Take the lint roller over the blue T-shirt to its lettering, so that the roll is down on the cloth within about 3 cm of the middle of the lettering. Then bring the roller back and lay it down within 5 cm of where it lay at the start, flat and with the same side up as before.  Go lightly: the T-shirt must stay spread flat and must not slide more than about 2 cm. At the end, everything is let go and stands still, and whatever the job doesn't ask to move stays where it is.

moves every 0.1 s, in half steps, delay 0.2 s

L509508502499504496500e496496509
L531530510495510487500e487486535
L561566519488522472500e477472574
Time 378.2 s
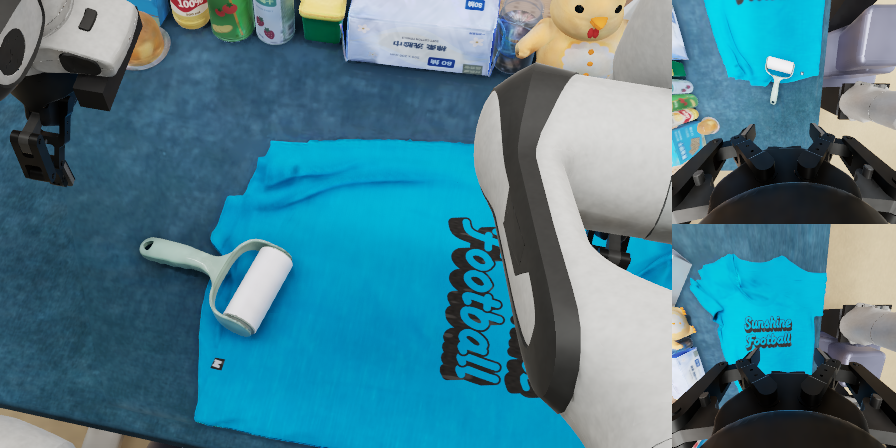C560 R555686349499600497480497402085e534601235 L435683377501600503480503402085e410601260

L594610527482530457500e470458625
L609654532475534452500e477448677
L605690531474530454500e499450713
L582712527476524466500e529460731
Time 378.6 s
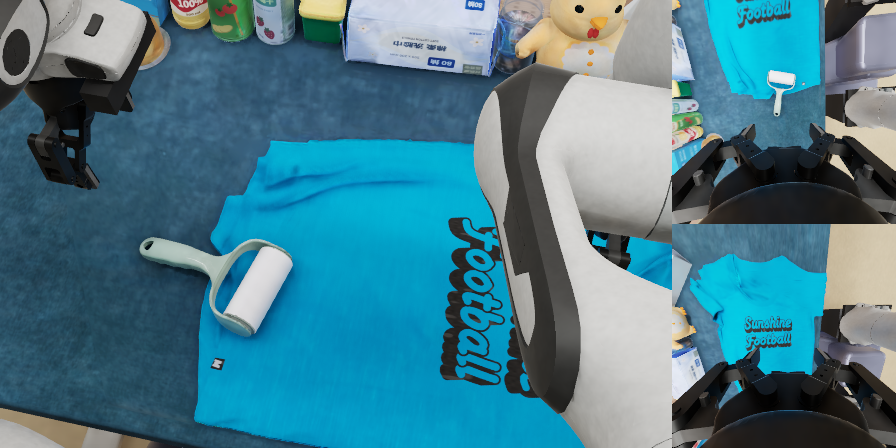C560 R555686349499600497480497402085e534601235 L445692380518598499469505405085e408598270

L546722523482516481500e563476726
L508714519489512496500e589494704
L476690513495508507500e600506669
L457652511501506514500e595514629
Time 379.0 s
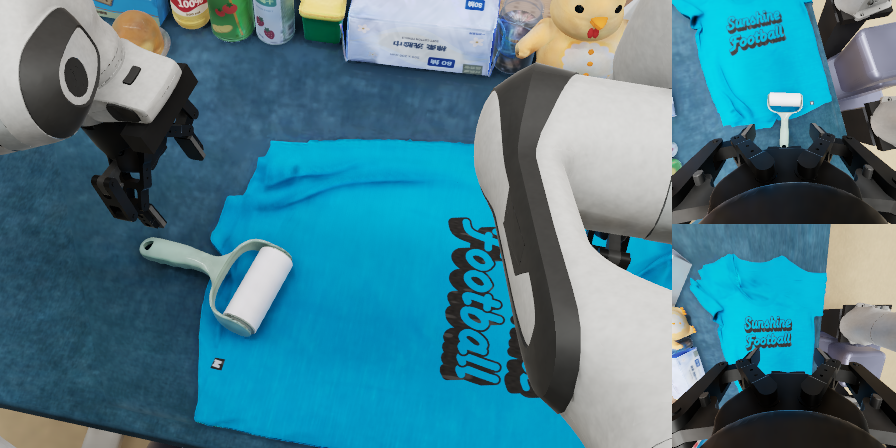C560 R555686349499600497480497402085e534601235 L455722383533593487460502408085e410594296

L459606509503504514500e574516586
L475560507502502510500e545512550
L491528506
L503510505
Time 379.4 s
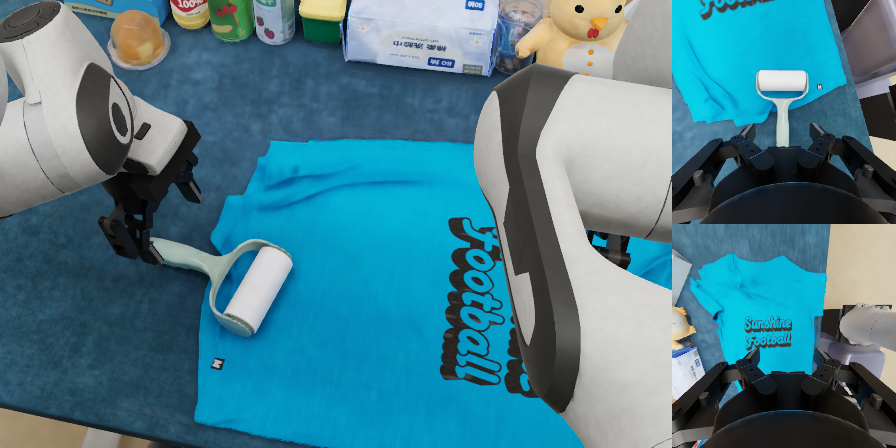C560 R555686349499600497480497402085e534601235 L449741383526596487459499409085e420594312

L506504507
L505506505
L505506503
L502506502
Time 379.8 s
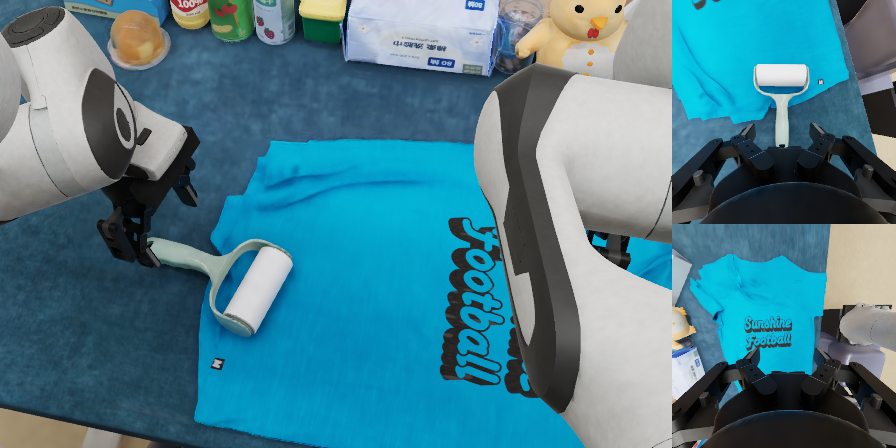C560 R555686349499600497480497402085e534601235 L449741384526596487459499409085e422595314

L500508502
L498508502
L498508500
L498506502
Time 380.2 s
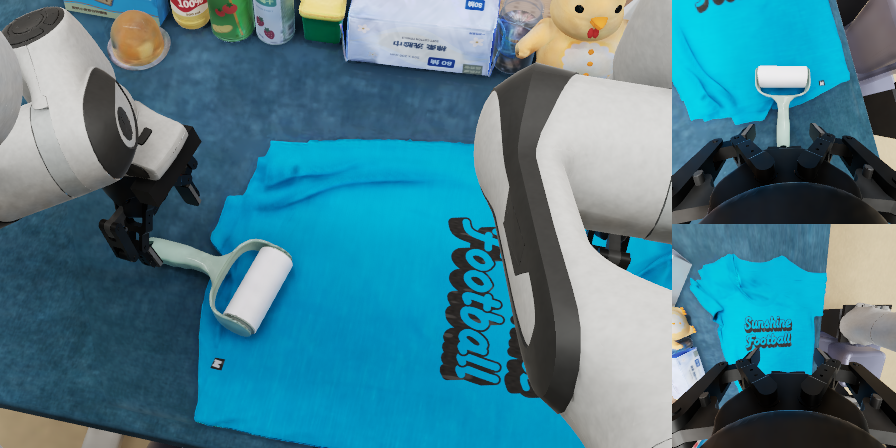C560 R555686349499600497480497402085e534601235 L449741384527596488458500409085e422595314

hold
hold
hold
hold
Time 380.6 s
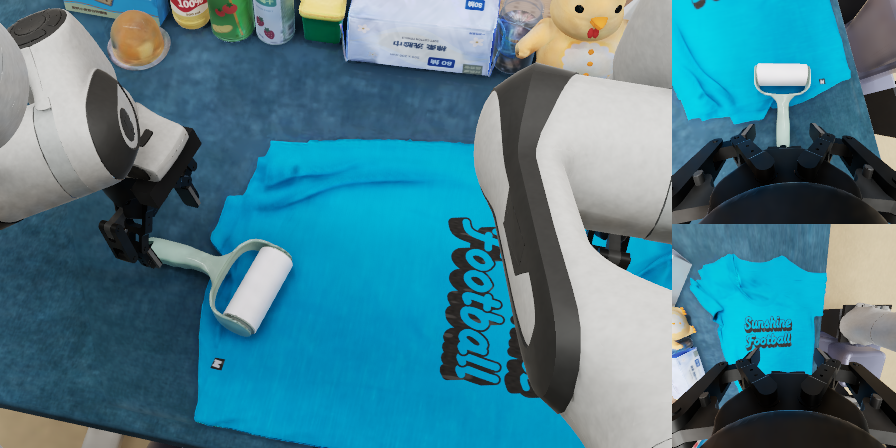C560 R555686349499600497480497402085e534601235 L449742384526596487458499409085e423595315

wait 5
L507514494
L510530492
L512546489
L510556488
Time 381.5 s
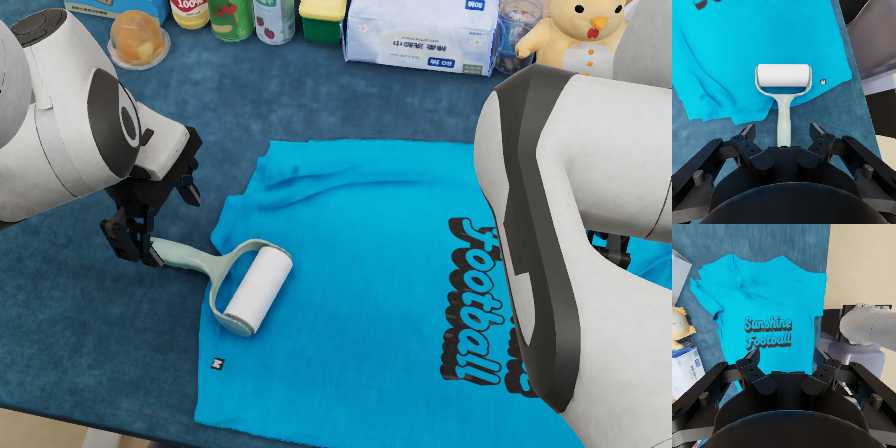C560 R555686349499600497480497402085e534601235 L450743384528595488459500409085e424596316

L506556489
L505548493
L502536500
L503524503
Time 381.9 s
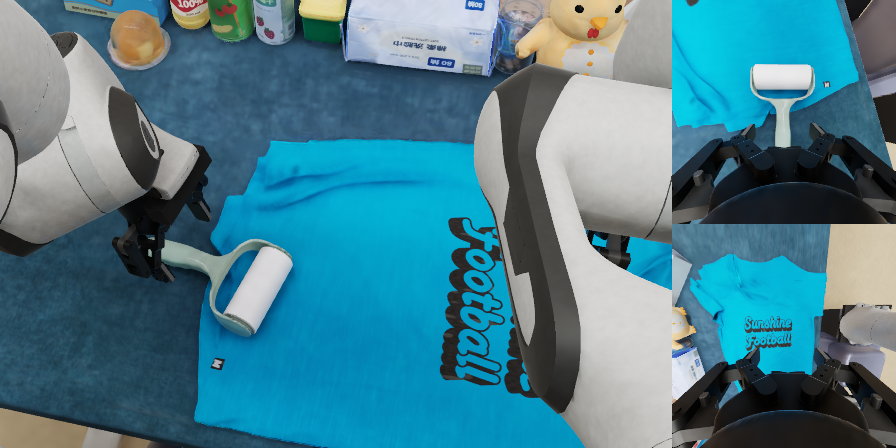C560 R555686349499600497480497402085e534601235 L452750382527595487459500409085e429597320

L501514506
L499508506
L499504504
L499502504
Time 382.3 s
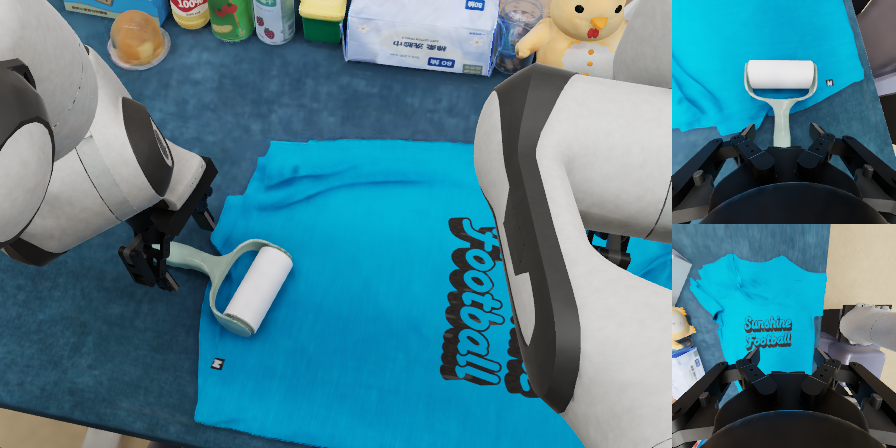C560 R555686349499600497480497402085e534601235 L453753382526596487458499409085e432599323

L498502502502500500460
L498502502502500500460
L498502502500500500460
L498502500500500500460
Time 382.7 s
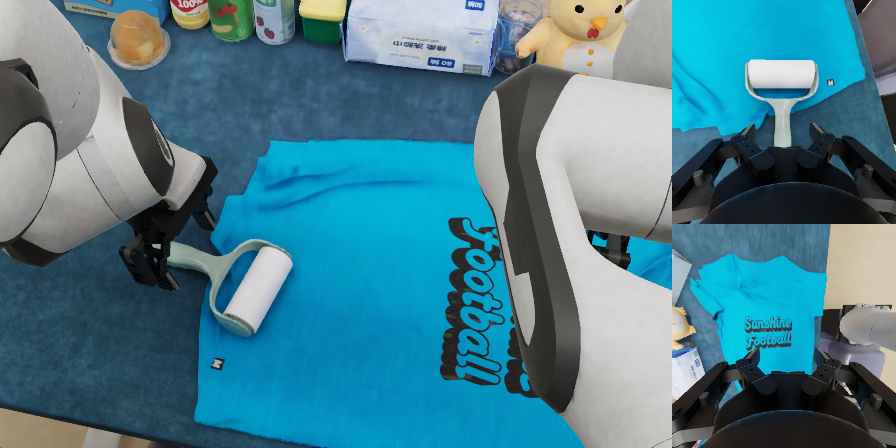C560 R555686349499600497480497402085e534601235 L453753382527596488458500409070e433599323

L498502500500500500460
L498500500500500500460
L498500502500500500468
L498500502500500500476
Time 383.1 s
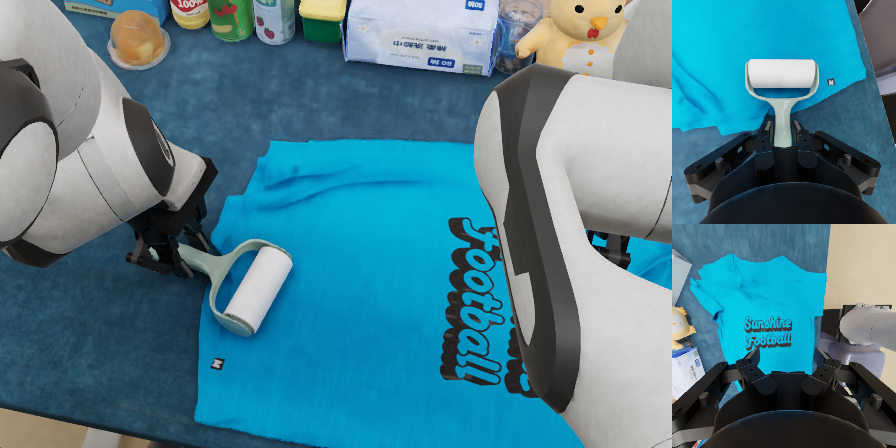C560 R555686349499600497480497402085e534601235 L453753382527596488458500409024e433599323

L498500502500500500476
L498500502500500500476
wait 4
L498478500
L500456500
L500438498
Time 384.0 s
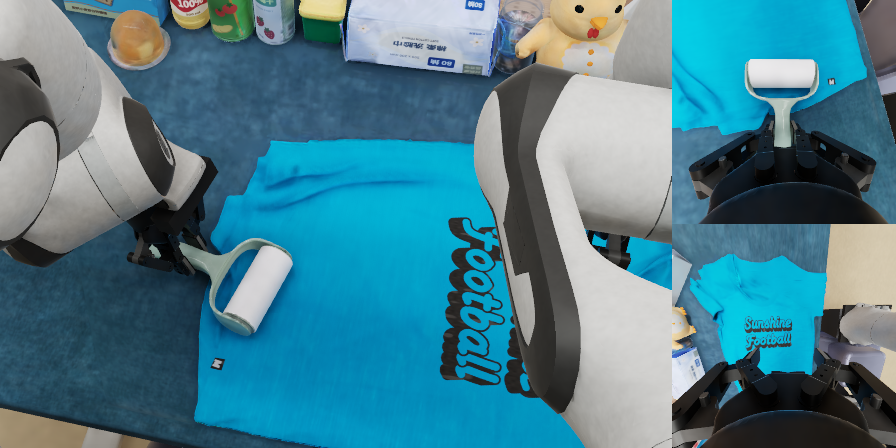C560 R555686349499600497480497402085e534601235 L452753382527596488458500409024e432599323

L501422496
L506430489499498494490
L506444480498498492490
L505462474497498495490
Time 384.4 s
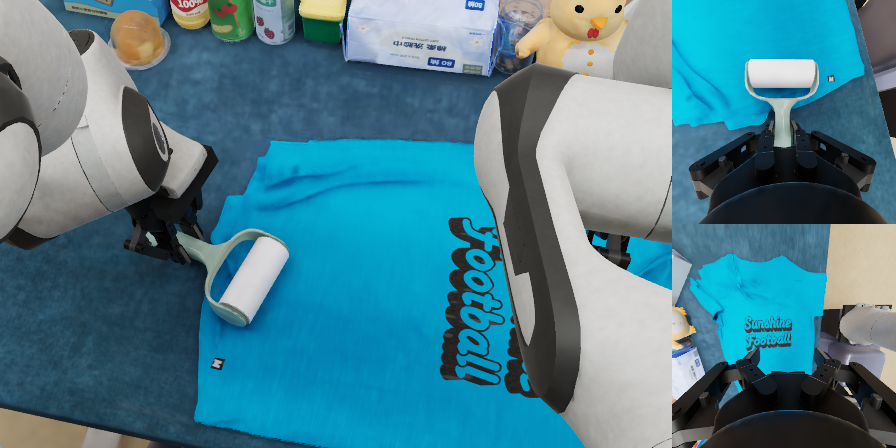C560 R555686349499600497480497402085e534601235 L452748385524596488457500410024e430598321

L502476471
L500480471
L500482473
L502480479
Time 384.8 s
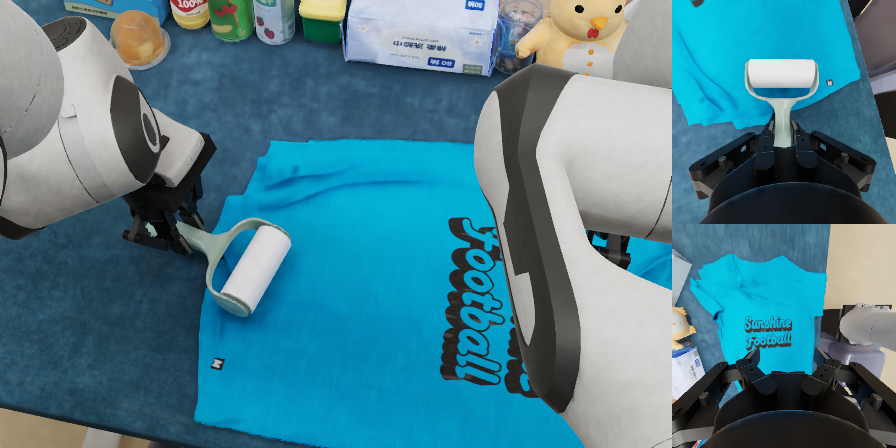C560 R555686349499600497480497402085e534601235 L452745385525596488457500410024e427596318

L503480487
L505484495
L506490499
L504498501
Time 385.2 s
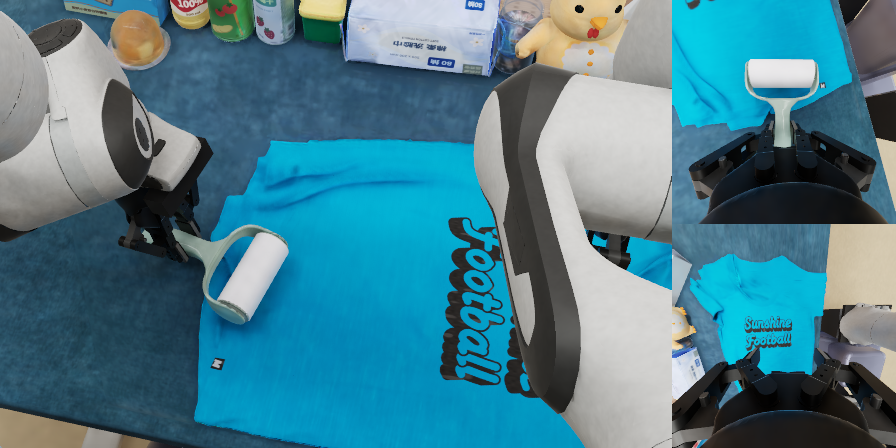C560 R555686349499600497480497402085e534601235 L452743382526596487458499409024e424595315

L502504502
L500506502
L501506504
L501506504
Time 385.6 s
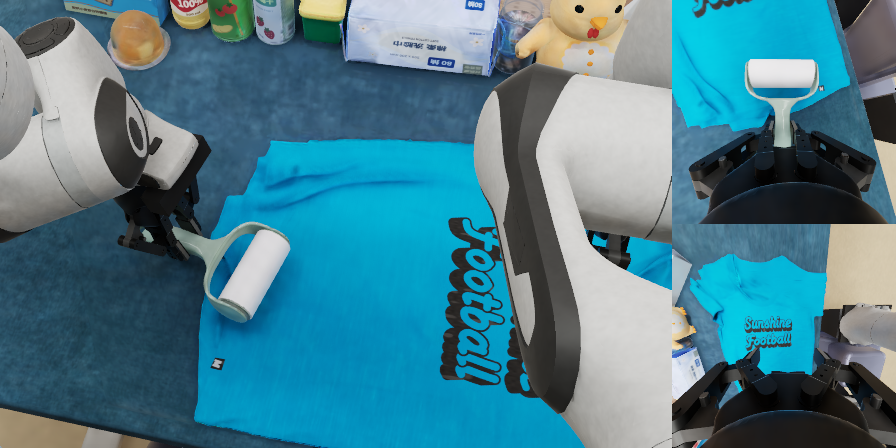C560 R555686349499600497480497402085e534601235 L452742382527595487458500409024e423595314

L499506504
L499506504
L497506505
L497506505
L497506505
L497506505
L499504504
L499502506
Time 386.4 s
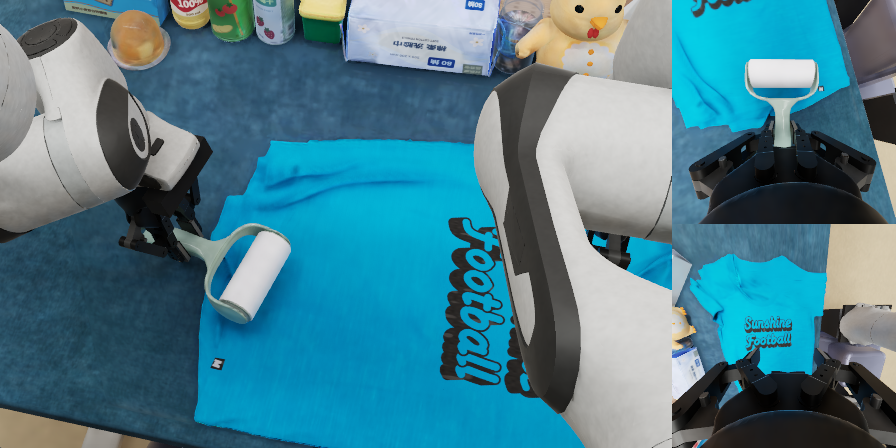C560 R555686349499600497480497402085e534601235 L452742381527595487458499409024e423595314

L501502506
hold
hold
hold
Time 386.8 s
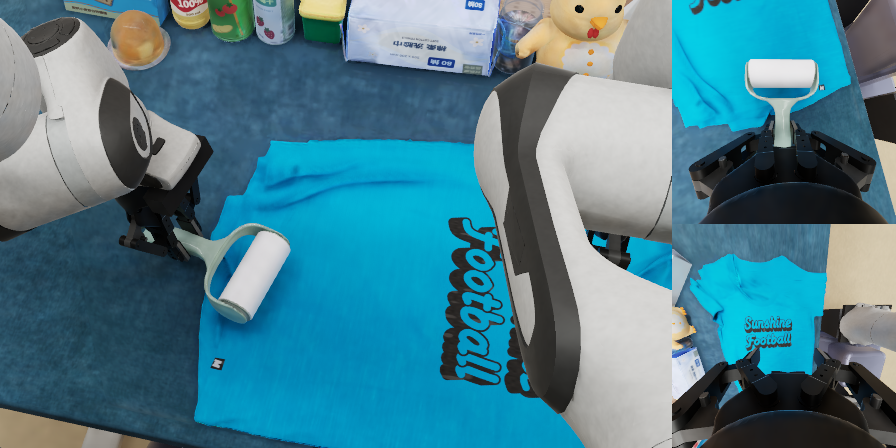C560 R555686349499600497480497402085e534601235 L452743382526596487458499409024e424595315

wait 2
L522498499502496502490
L547498500503494503490
L574496500504490507490
L594496498504488509490
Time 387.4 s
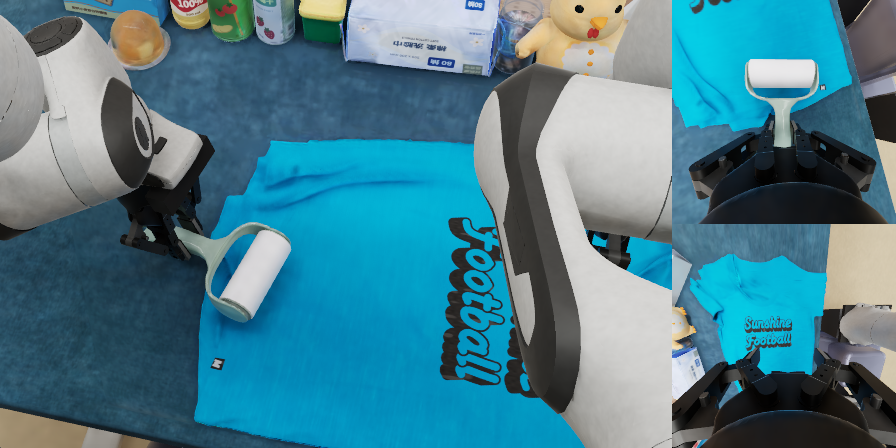C560 R555686349499600497480497402085e534601235 L454743382525596488459499409024e425595315

L586498500504488509490
L584500502502488510490
L583502505502488510490
L573502507502488510490
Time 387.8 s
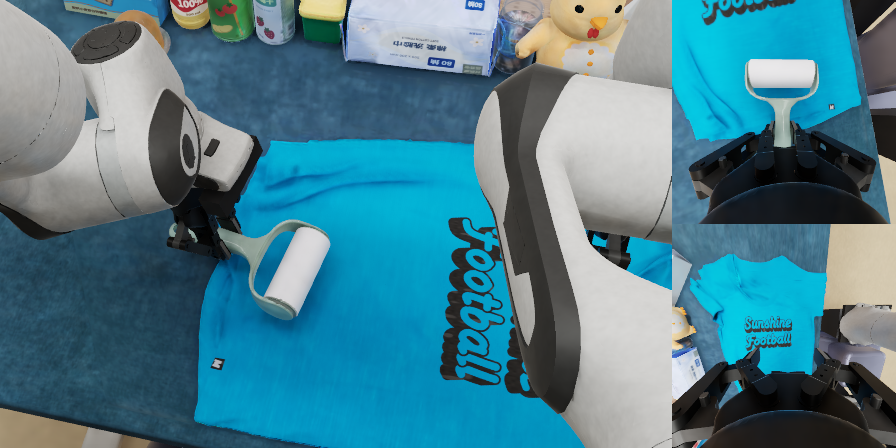C560 R555686349499600497480497402085e534601235 L468742382522597491464500407024e428596314

L579502507504488511490
L583502507504488511490
L577502506504488509490
L583506505504488507490
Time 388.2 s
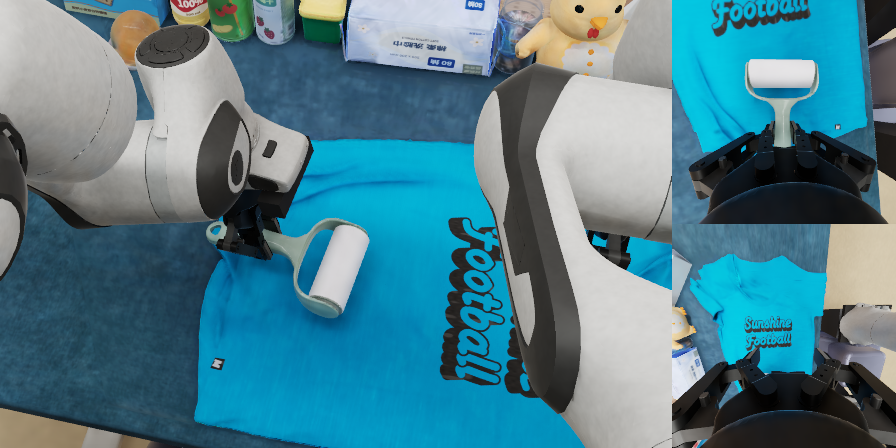C560 R555686349499600497480497402085e534601235 L480742382518598494470499405024e434597315

L585510504504490507490
L566512504502492508490
L570518501501494506490
L572522501501494506490
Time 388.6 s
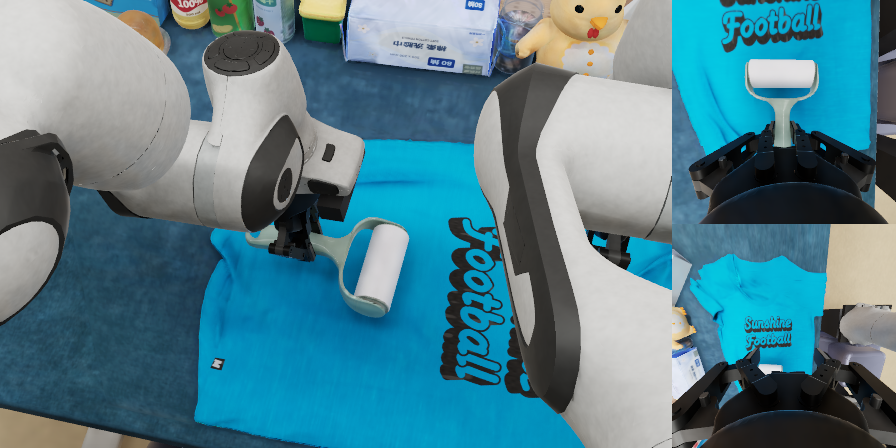C560 R555686349499600497480497402085e534601235 L492742381514599495475499403024e440598316

L575526496503496503490
L579530495
L576532494
L574532492
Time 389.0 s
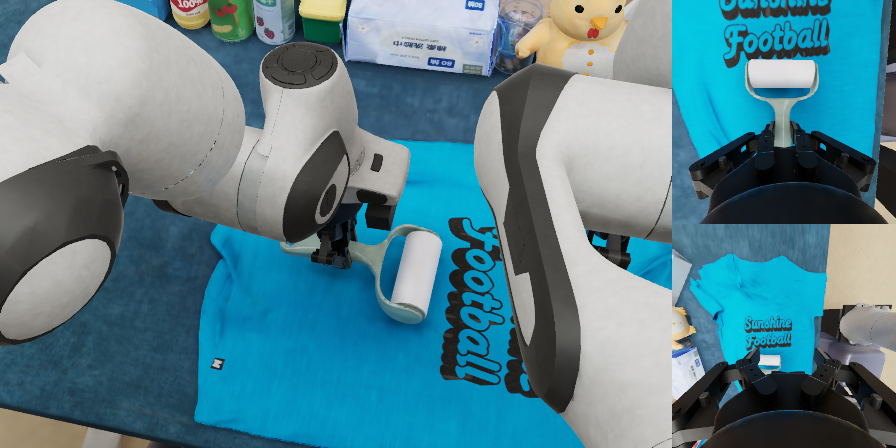C560 R555686349499600497480497402085e534601235 L503745380512599496476499403024e447601318

L572526493
L572518493
L553508497
L547504498
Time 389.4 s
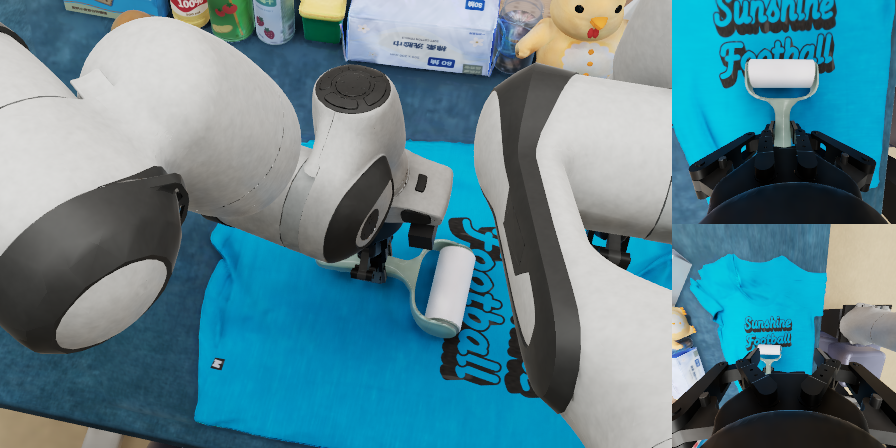C560 R555686349499600497480497402085e534601235 L513749378511599497475500403024e454605319

L540504497498494498490
L540502497498494498490
L530502498
L528502496
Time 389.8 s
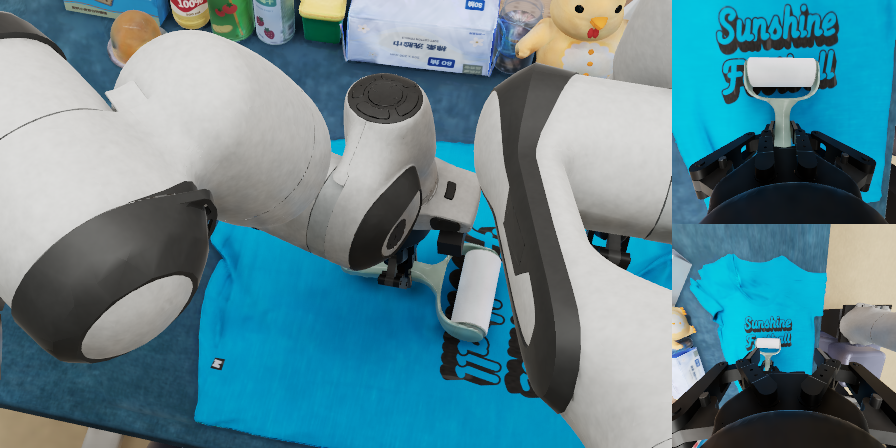C560 R555686349499600497480497402085e534601235 L520750377512599498476501403024e457607319

L524500497
L522500497
L522500497
L520500496
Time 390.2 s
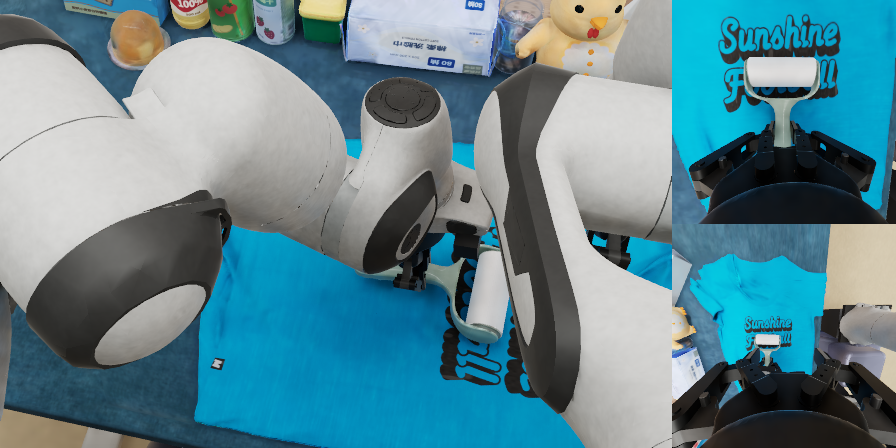C560 R555686349499600497480497402085e534601235 L523750376512599498476501403024e459608318

L520500496
L520500496
L516500497
L510500498
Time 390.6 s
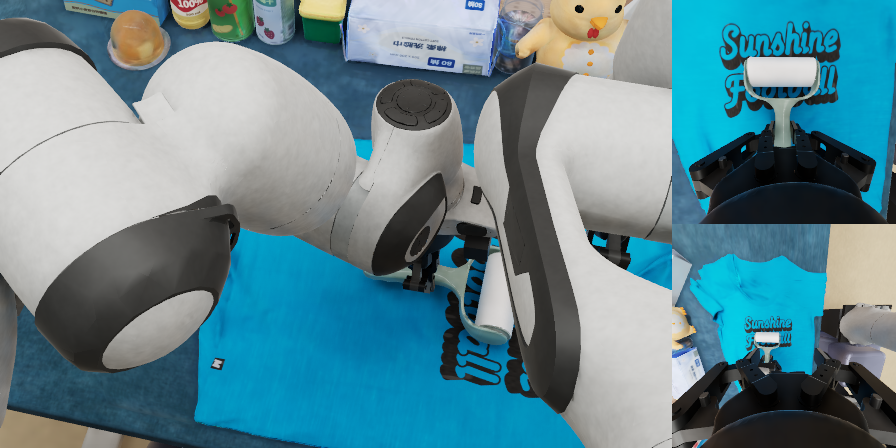C560 R555686349499600497480497402085e534601235 L526750376512599498477501403024e460608318

L506500499
hold
hold
hold
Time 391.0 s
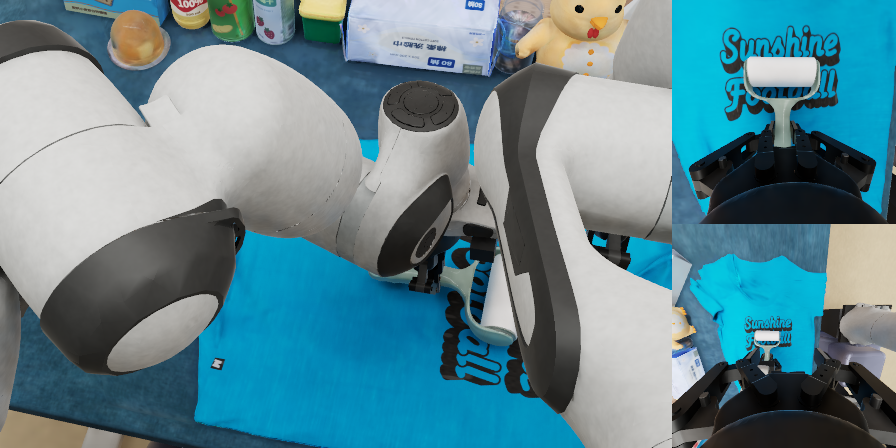C560 R555686349499600497480497402085e534601235 L527750375512599498477501403024e461609318

hold
hold
hold
hold
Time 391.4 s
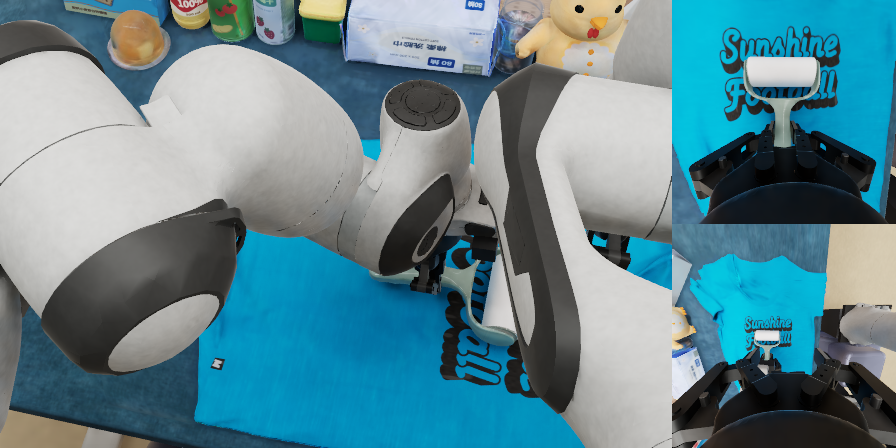C560 R555686349499600497480497402085e534601235 L527750375512599497477500403024e461609318

hold
hold
L480482504
L462466506
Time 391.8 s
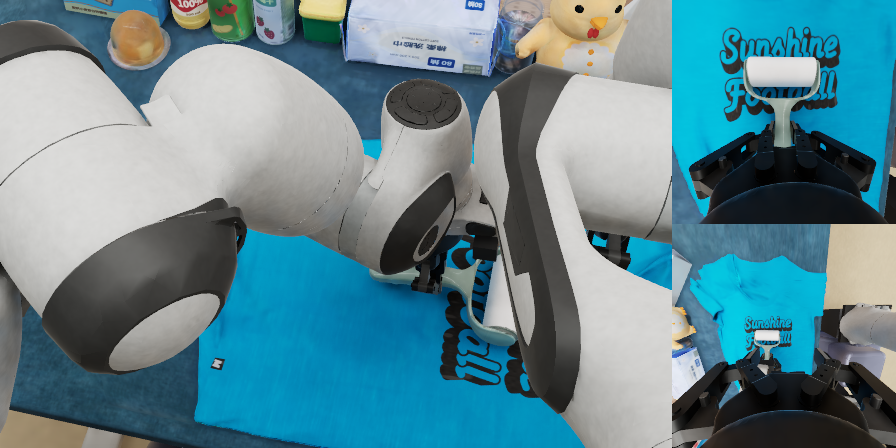C560 R555686349499600497480497402085e534601235 L527750375512599497478500403024e461609319

L436450508
L415436506500504498490
L410432499502506498490
L398438493501510496490
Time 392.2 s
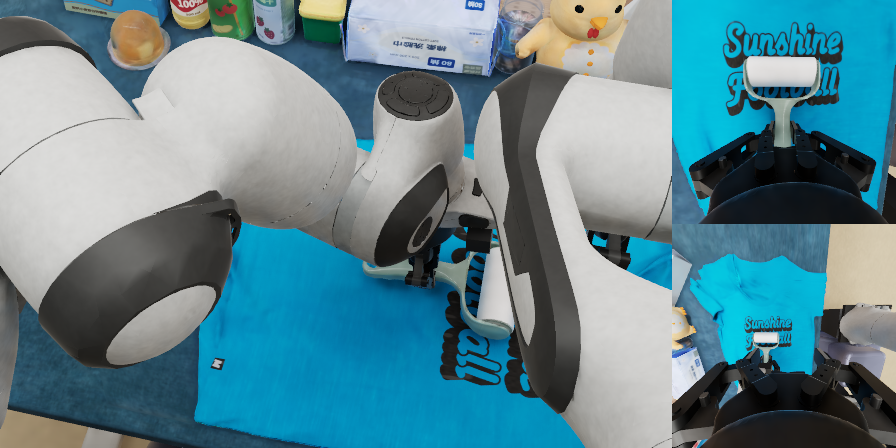C560 R555686349499600497480497402085e534601235 L523749378511599496480499402024e458607319

L391450489501514494490
L393464486501514496490
L389474489501514494490
L392480491501514494490
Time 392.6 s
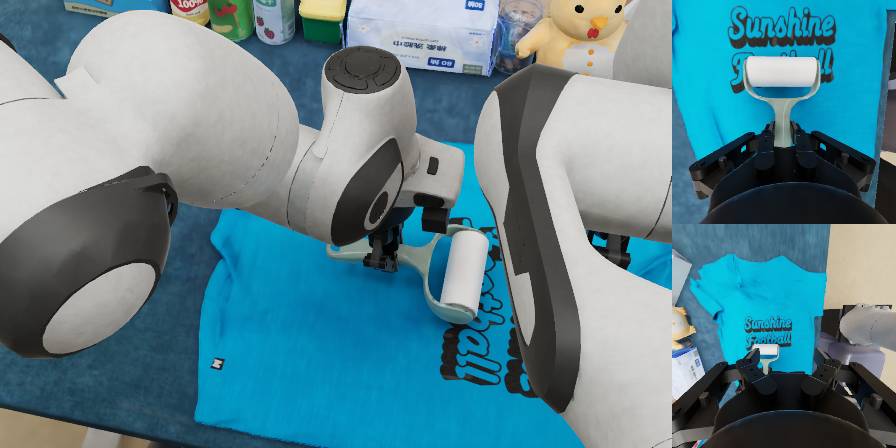C560 R555686349499600497480497402085e534601235 L510744379512599496477498403024e450602318

L400482491500514492490
L400484491502514491490
L400484491502514489490
L406484490502512489490
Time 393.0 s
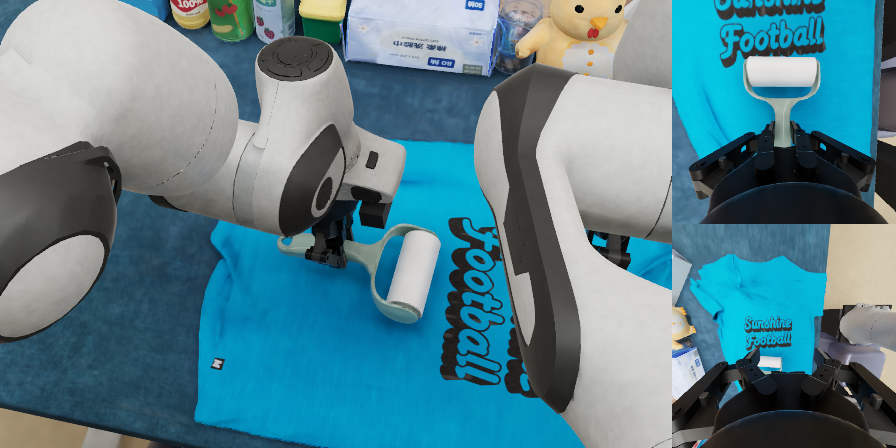C560 R555686349499600497480497402085e534601235 L495744380513599493472497404024e443600317

L406482490502512489490
L404482490504512489490
L410482489504512489490
L408484489502512489490
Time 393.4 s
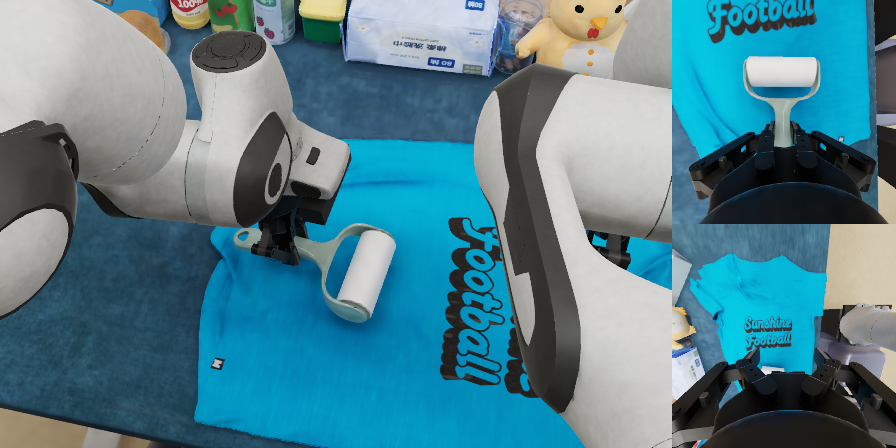C560 R555686349499600497480497402085e534601235 L481744382514599492468497405024e437598317

L406484490502512489490
L421486486502510489490
L423494486500510490490
L425502483499510488490
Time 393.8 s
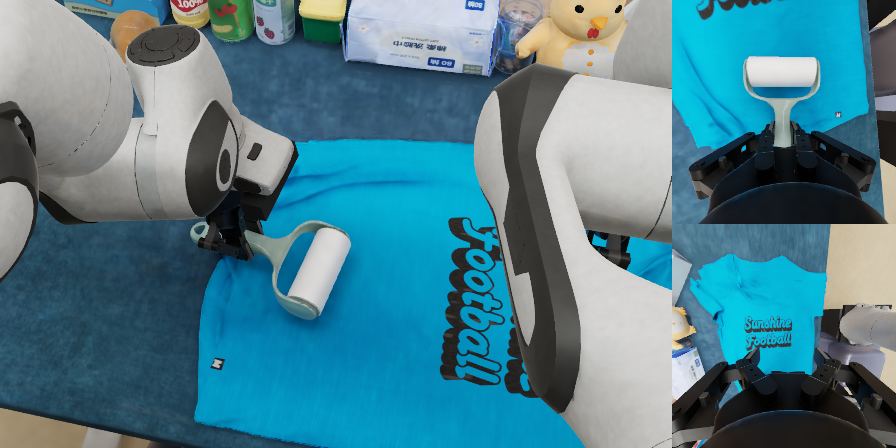C560 R555686349499600497480497402085e534601235 L467744384516598492464498407024e432597317

L433516486499510488490
L442526486500510490490
L459534488500508492490
L469542490499506496490
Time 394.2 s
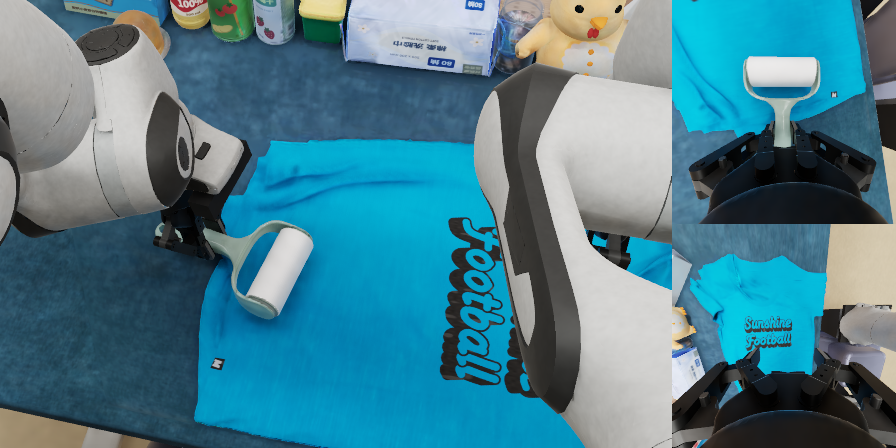C560 R555686349499600497480497402085e534601235 L457746384520598491461499408024e430597318

L480540492
L485536497
L492524502
L497514503
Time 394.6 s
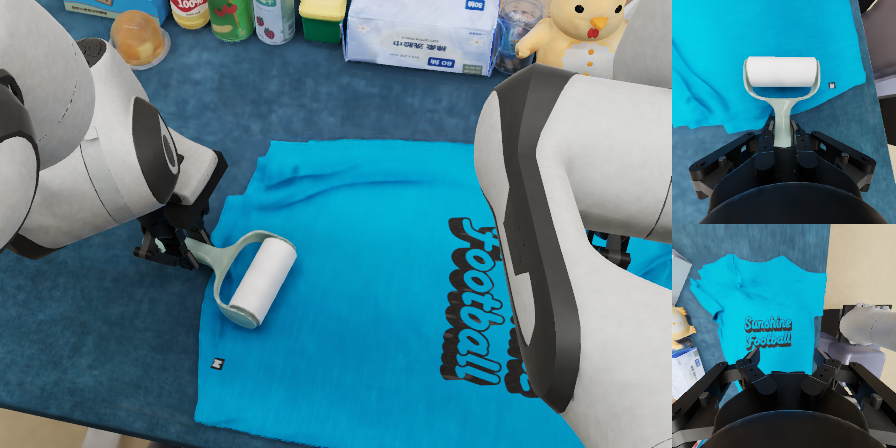C560 R555686349499600497480497402085e534601235 L453751382522597489460499408024e432598321

L497508503504504499531
L496504501504504499531
L496502501504504499531
L496502499504504499524
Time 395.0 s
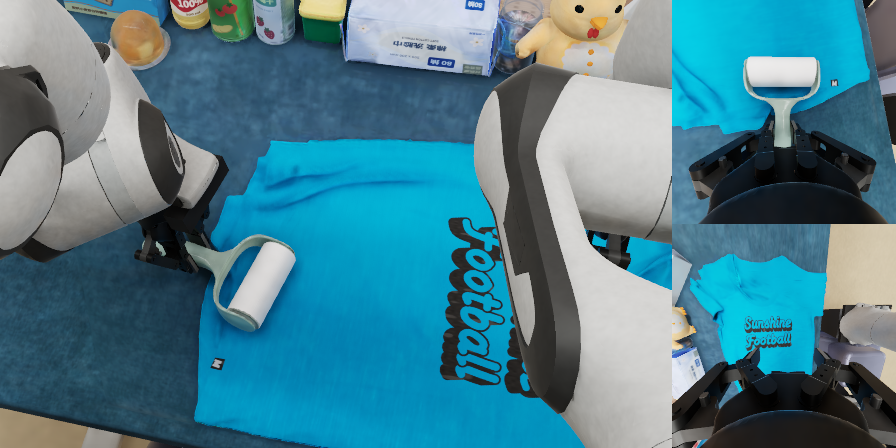C560 R555686349499600497480497402085e534601235 L453753383522597489460498408031e434599323

L496502499502504500513
L495502497
L497502497
L497502497
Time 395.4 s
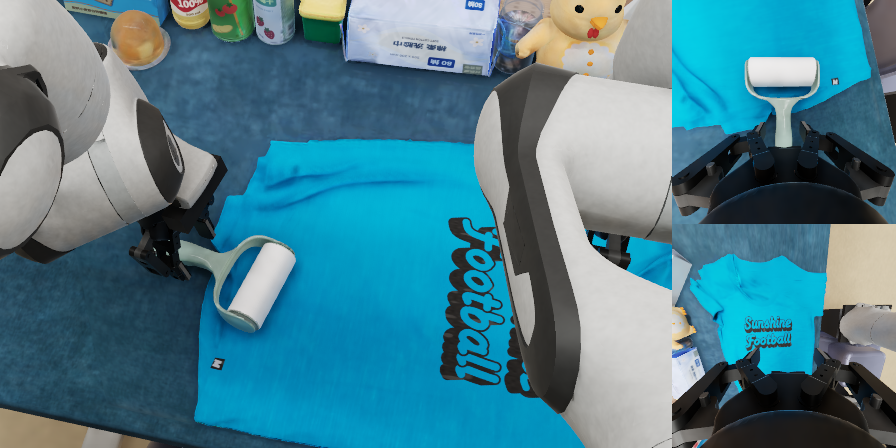C560 R555686349499600497480497402085e534601235 L453752383522597489459500409055e434599323

L497502497
L497502497
L499502496
hold
hold
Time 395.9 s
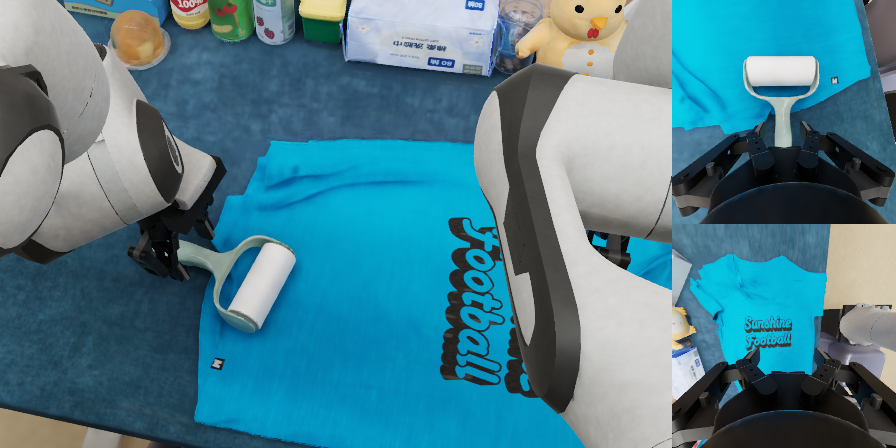C560 R555686349499600497480497402085e534601235 L453753383522597489458499409055e434599323

L494476501500500500530
L489452504500500500530
L483422508500498500530
L483392508502496498518
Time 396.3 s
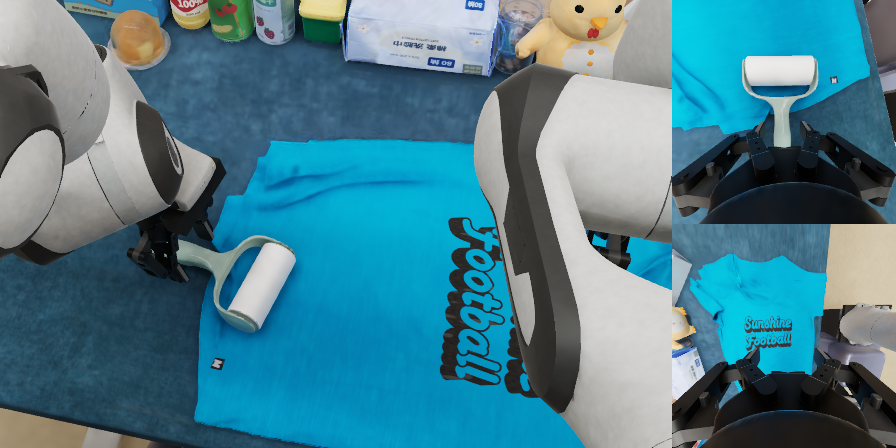C560 R555686349499600497480497402085e534601235 L452753383521597489457499410067e432598321

L488380501501496494507
L490380492500496492500
L493412485498496492500
L496444480499496494500
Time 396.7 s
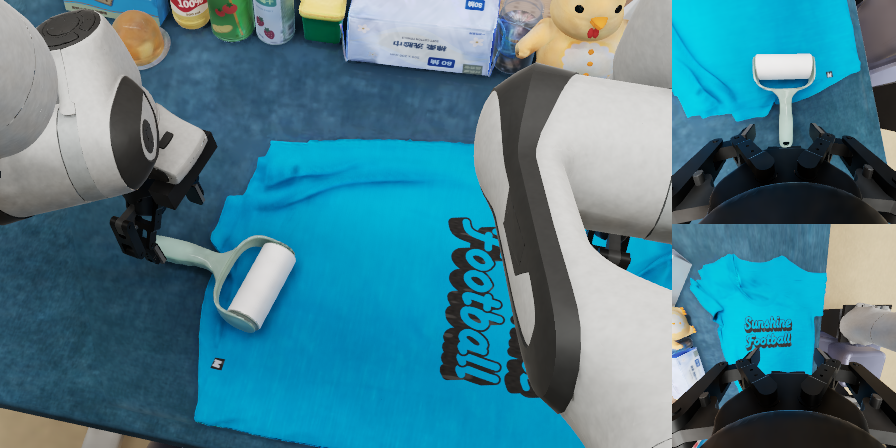C560 R555686349499600497480497402085e534601235 L449740387519598490457499410085e424595315

L495472478
L496488480
L494492483
L495490487
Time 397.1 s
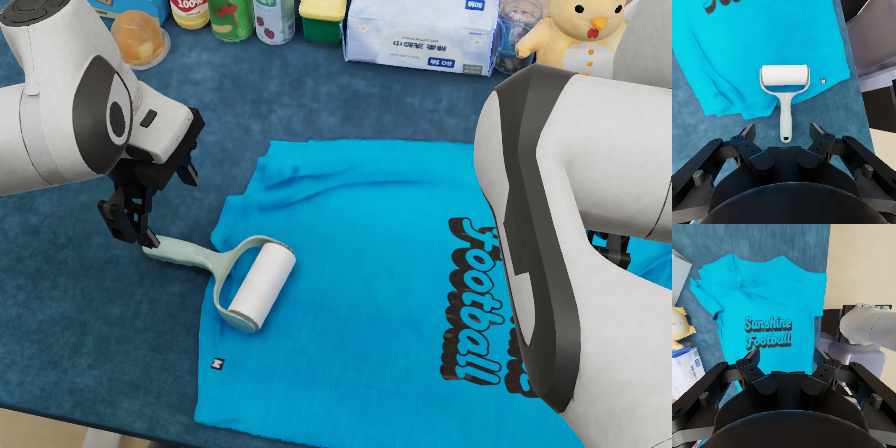C560 R555686349499600497480497402085e534601235 L449735386522597491458501409085e417594309

L498488490
L500486492
L503488493
L503492495
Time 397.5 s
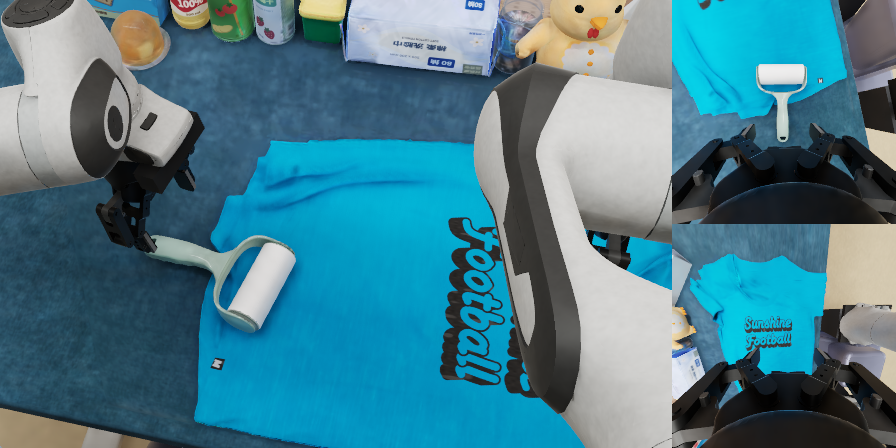C560 R555686349499600497480497402085e534601235 L448734385521597490459500409085e416594308

L502498498
hold
hold
L500504502
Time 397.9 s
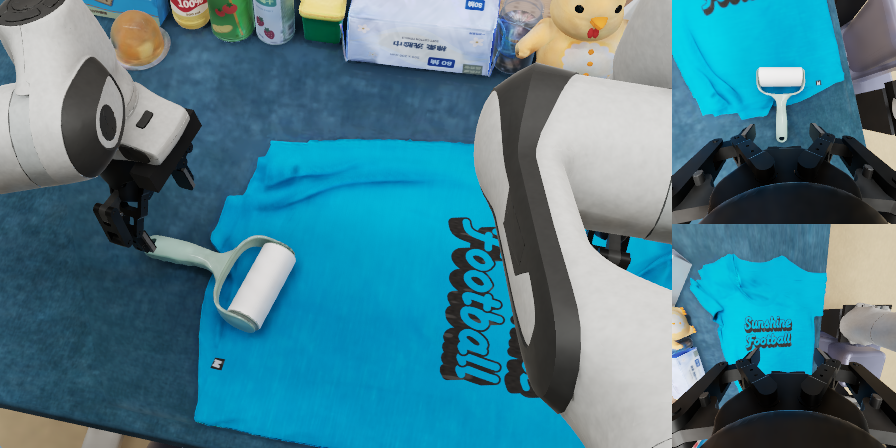C560 R555686349499600497480497402085e534601235 L448733385522597490459500409085e414593306

L501504504
L501504504
L501504504
L501504504
L501504504
L499504504
L499504504
L499504504
L499504504
L499504504
L499504504
L499502504
L499502504
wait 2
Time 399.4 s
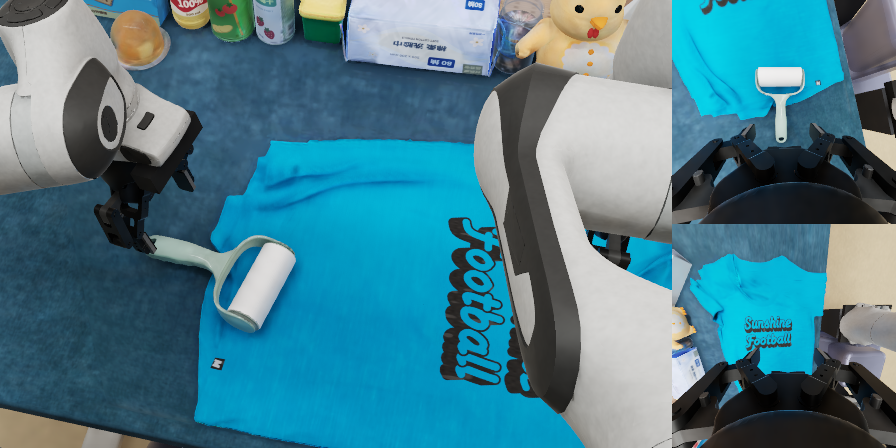C560 R555686349499600497480497402085e534601235 L448733385521597490459500409085e415593307

hold
hold
hold
hold
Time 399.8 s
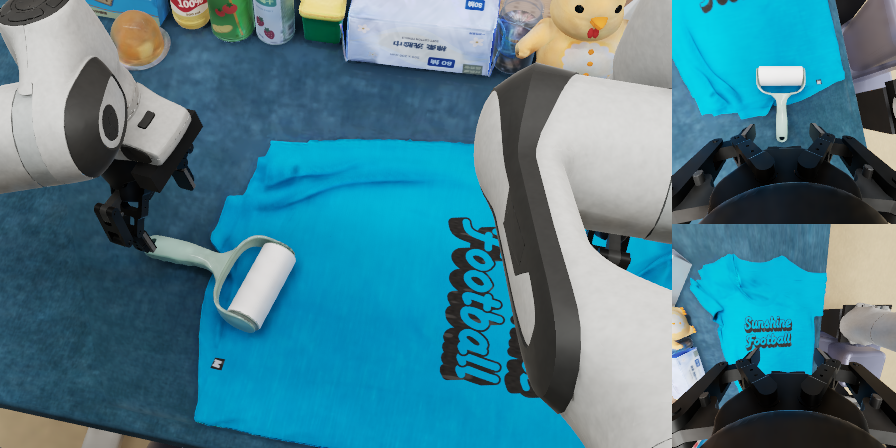C560 R555686349499600497480497402085e534601235 L448734385521597490459500409085e415593307

done
